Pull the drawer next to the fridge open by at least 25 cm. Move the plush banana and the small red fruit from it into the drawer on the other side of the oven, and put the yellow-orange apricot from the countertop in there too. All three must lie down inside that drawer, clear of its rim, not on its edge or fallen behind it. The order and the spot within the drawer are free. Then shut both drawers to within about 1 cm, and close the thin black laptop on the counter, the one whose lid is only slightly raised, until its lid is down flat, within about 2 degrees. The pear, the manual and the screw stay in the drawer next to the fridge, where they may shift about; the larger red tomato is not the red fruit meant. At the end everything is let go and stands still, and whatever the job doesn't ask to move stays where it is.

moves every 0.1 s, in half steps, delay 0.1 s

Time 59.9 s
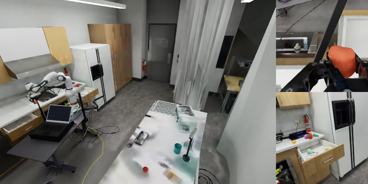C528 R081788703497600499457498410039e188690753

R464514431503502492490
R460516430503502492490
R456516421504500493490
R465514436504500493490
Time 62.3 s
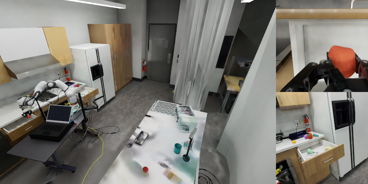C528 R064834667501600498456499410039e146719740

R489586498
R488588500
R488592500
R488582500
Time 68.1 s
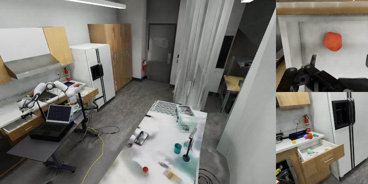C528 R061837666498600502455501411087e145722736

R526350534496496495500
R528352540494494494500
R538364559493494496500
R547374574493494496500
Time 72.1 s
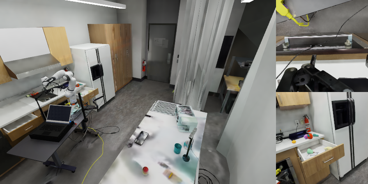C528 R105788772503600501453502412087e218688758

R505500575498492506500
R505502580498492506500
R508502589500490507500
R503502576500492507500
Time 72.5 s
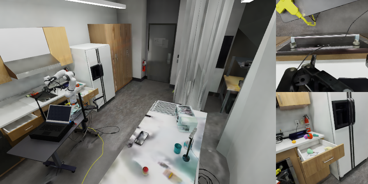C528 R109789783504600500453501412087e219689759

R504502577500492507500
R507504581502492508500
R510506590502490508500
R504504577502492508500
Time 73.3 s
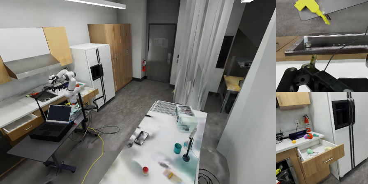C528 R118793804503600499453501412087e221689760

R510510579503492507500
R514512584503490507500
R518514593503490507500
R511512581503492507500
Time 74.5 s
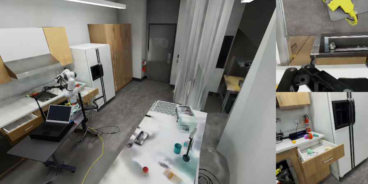C528 R136799833503600500453501412087e220689763

R520516593508492503500
R524514598509492501500
R532516607510492499500
R524512595510494499500
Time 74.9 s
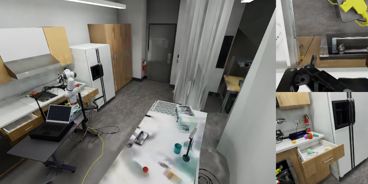C528 R142802842503600501453502412087e219688765

R526512599510494499500
R528512602510492499500
R537512611511492498500
R529510598509492497500
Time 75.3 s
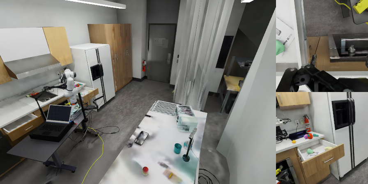C528 R149805851503600503453504412087e217688767

R532510600511492498500
R534512604512492496500
R543514612512492496500
R535510600512492496500
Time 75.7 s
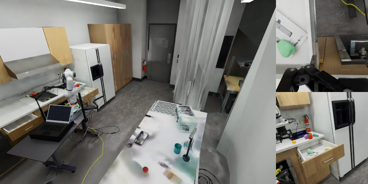C528 R156807860504600506453507412087e214688769

R537512604512492496500
R540512606513492494500
R549514614513492494500
R541510601513492494500
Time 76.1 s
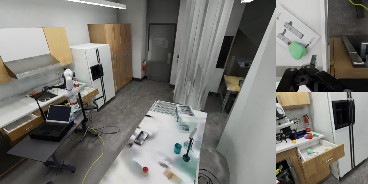C528 R163809869505599509453510412087e211688772

R544510604513492494500
R545512606514492493500
R554512615514492493500
R545510602514492493500
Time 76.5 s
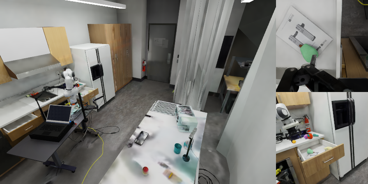C528 R170812878507599513453514413087e208689776

R547512603514492493500
R548512606514492493500
R555514613514492493500
R545510602512492493500
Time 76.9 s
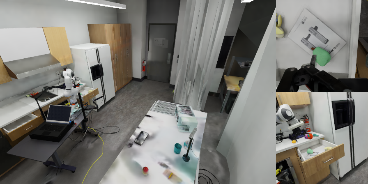C528 R178814887509598517454519413087e204690780

R549512604512492493500
R548514608514492493500
R555516616514492493500
R547512603513492492500
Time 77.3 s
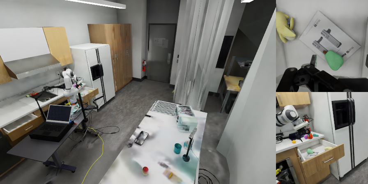C528 R186816896511597520454523414087e200691785

R550514605513492492500
R551516608515492491500
R558518615515492491500
R548516601513492492500
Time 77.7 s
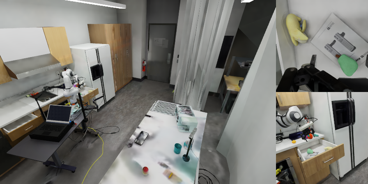C528 R194818905513596524455527415087e196694791

R545528602515492491500
R543538602519492489500
R545548606522492488500
R538542592518492488500
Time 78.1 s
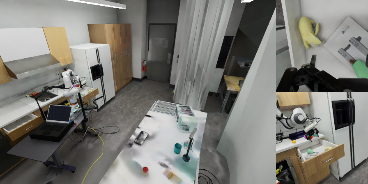C528 R201822914515594530455533417087e192698798

R533556589520492487500
R527564587523492487500
R524570583524492485500
R521568576523494487500
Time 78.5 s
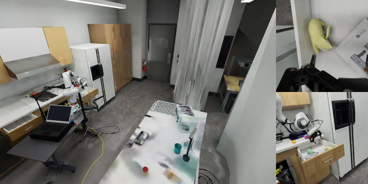C528 R206829921519591537458542420087e187704806

R516560570520494487500
R512550565519496489500
R509540559518496490500
R507532555517498492500
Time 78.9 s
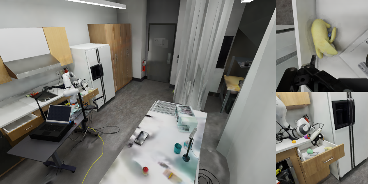C528 R209839925523587543461549422087e182711813

R506526552517498492500
R506522549516498494500
R505518547514496493500
R504518545514496493500
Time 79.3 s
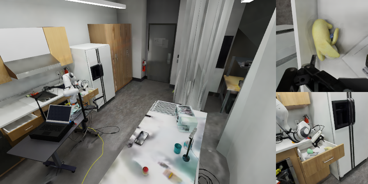C528 R210843926524585547461553424087e179715816

R504516545514496493500
R501512542512498493500
R500508540512498493500
R498502539511496495500
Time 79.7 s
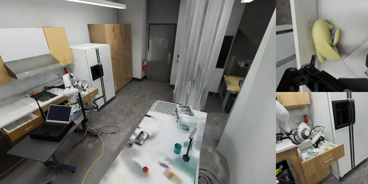C528 R210845927525584549462555425087e178718818

R499500538511496495500
R500498536509496497500
R500498536508496496500
R499500531508498496500
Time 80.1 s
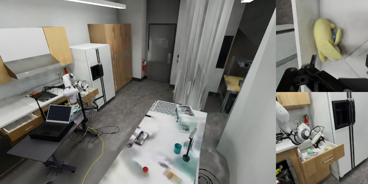C528 R210845929525583550462556426087e177719819

R500502522505498496500
R500504512
R501502503
hold
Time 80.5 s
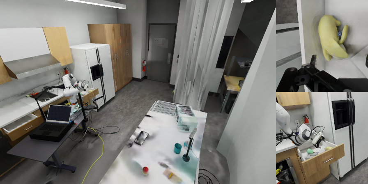C528 R210846932526581553464559428087e175722820

R502496497
R501494496
R499496494
R498496496
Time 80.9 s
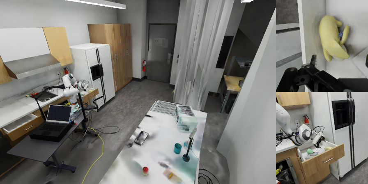C528 R210846933527580553464559428087e175723821

R498496496
R499496494
R499496494
R499496494
R507520512
R514544526
R523566541
R527580554
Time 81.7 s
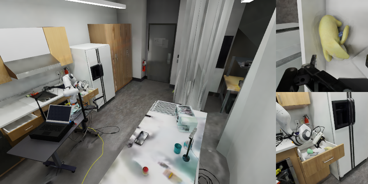C528 R211847933526581553464559428087e176724822

R527582556
R521572552
R514562548
R509554542
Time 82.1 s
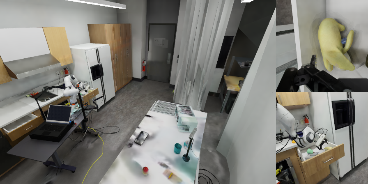C528 R215855938527581552464558427087e178730828

R506548538
R507544533
R506538528
R506536523
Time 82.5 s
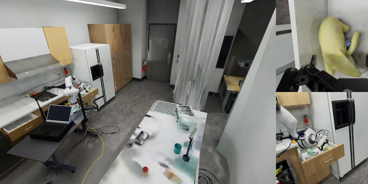C528 R216859942527581552464559427087e179735831

R505536522
R505538522
R506538520
R505534518
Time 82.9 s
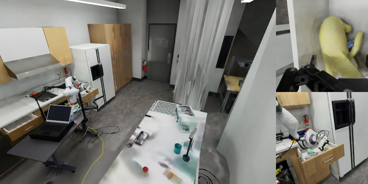C528 R216861943527581552464559427087e180737832

R505530515
R503524514
R501522513
R501520510
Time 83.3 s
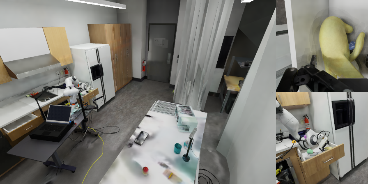C528 R217863945527581553464559427087e181739833

R500514507
R499508504
hold
hold
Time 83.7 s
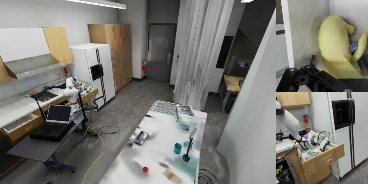C528 R217865946526581553465559427087e182741834

R498502496
R498502496
R499502494
R499502494
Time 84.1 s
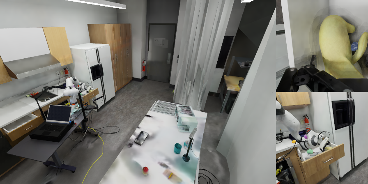C528 R217865946526581553464559428087e182742834

R499502494
R499502494
R499500494
R499502494
R499502494498500499460
R499500494498500499460
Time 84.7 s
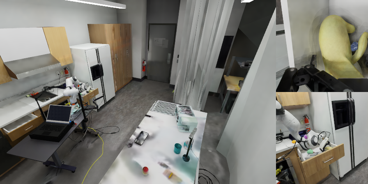C528 R217865946526581553464559428086e182742834

R499502494498500499460
R502502494498502499460
R503500495498502499460
R504498498498502499460
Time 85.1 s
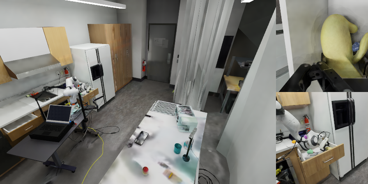C528 R216865946526581553464559428057e182742834

R504500498498502499460
R504500498498502499460
R504500498
R504500498
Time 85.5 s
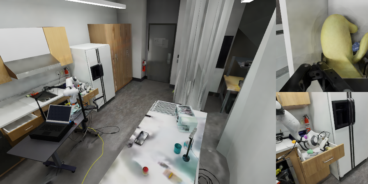C528 R216865946526581553464559428057e181742834

hold
hold
hold
hold
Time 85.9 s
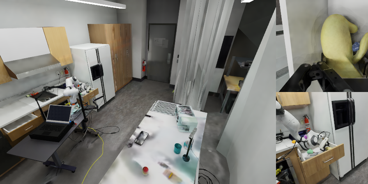C528 R216865946527581552464559428057e181742834

hold
hold
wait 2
R484462470
R470426440
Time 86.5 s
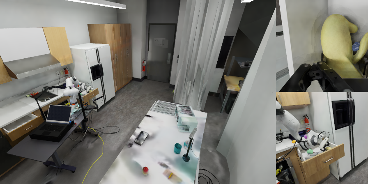C528 R217865945527581552464559428057e180740833

R455388415498498503490
R442358402496500507490
R452380423496500509490
R458374422486502514490
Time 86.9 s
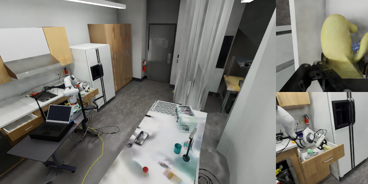C528 R213854937528581551465559427057e176731826

R464366424478500519490
R460348423470500521490
R466372442476496518490
R455366437475494520490
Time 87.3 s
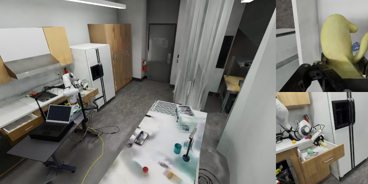C528 R208839928525588540457548423057e180714815

R439382422473492518490
R420386404472492520490
R414404405479492517490
R416422409486492514490
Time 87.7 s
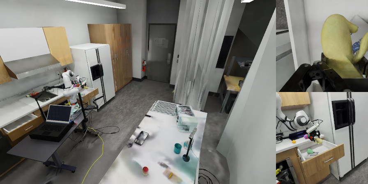C528 R200825917517595526453531418057e188701803

R427438414491494511490
R449454435496498507490
R451458439497498505490
R449460440499500504490
